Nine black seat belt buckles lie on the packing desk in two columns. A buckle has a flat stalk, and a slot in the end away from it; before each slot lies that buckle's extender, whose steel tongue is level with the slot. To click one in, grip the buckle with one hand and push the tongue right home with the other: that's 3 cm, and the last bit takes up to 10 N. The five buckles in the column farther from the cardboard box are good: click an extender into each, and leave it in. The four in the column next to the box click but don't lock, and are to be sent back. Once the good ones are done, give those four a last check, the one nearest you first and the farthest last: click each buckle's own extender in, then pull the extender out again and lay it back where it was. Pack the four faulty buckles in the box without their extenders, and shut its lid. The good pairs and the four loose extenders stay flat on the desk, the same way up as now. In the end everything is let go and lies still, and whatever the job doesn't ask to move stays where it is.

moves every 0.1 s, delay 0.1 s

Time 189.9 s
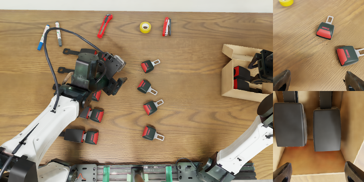C571 R623665326482598498485495401061 L495663327554564554571500429067

R498486506505500499500 L490502497499494501500
R500491504503500499500 L490501497500495501500
R500496501 L491500497500495501500
L493499499500496500500
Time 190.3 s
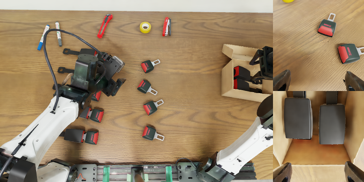C571 R623661328484599503485500401061 L494664326552565555573500431067

L495499500
L497501499
L499502499
hold
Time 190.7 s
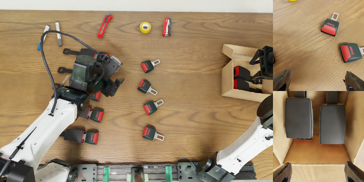C571 R623661328484599503485501401061 L492664326551565557575500433067

hold
hold
hold
R499500502497497496534
R498498503495493492534
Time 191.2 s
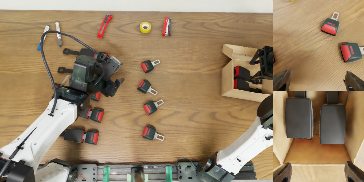C571 R623661328484599503485501401061 L492664326550565557575500434067

R496496507490485484516
R497498508484478477500
R500502512482473471500
R503507512480470468500
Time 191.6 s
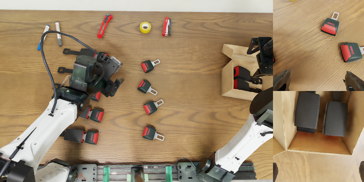C571 R618654332500600497501497400094 L492664326550565557575500434067

R505506511479468467500
R506503512478466467500
R505501516478465468500
R503501518477464469500
